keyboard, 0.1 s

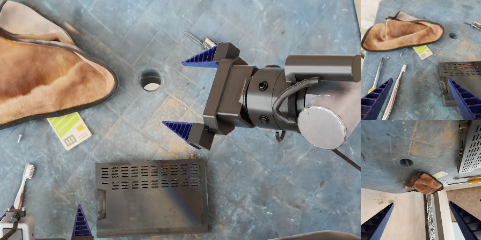R -3 915 226, -71 68 20, -30 -3 -95, 103. L -212 921 39, -1 60 80, 100 0 2, 103. Camera 1051, 0 98 20, 100 0 0

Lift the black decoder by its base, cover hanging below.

R> a1 f1 s3 k5 e3 j1
